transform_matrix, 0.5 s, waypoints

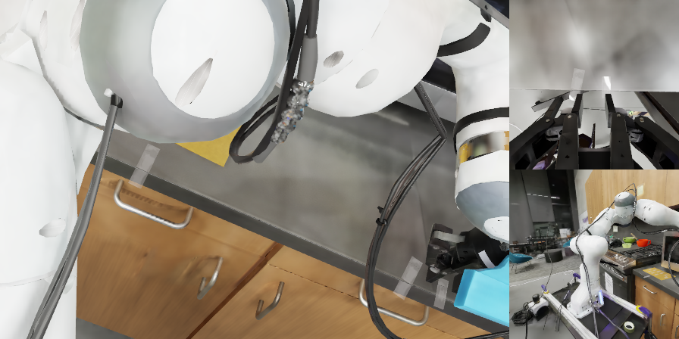R 230 -523 200, 3 -1 -100, -42 -91 -1, 30. Camera 3 2 1008, 39 -33 -86, -13 -95 30
matrix: 0.907 -0.419 0.031 0.230 -0.419 -0.908 -0.009 -0.523 0.032 -0.005 -0.999 0.200; gripper: 0.030

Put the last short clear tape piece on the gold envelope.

matrix: 0.921 -0.389 0.001 0.221 -0.389 -0.921 0.002 -0.540 0.000 -0.002 -1.000 0.175
